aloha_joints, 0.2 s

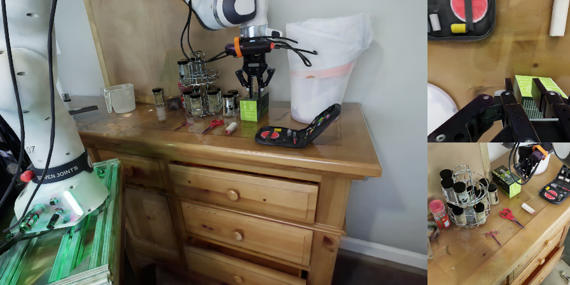R joints 9 18 4 -111 -4 129 -30, 602 124 112, 0 -2 -100, -71 70 -1, 27. Camera 219 -593 335, 25 86 -44, 94 -33 -10
[0.149, 0.321, 0.066, -1.936, -0.071, 2.260, -0.529, 0.31]

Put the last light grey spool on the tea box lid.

[0.042, 0.308, 0.029, -2.057, -0.041, 2.373, -0.721, 0.30]
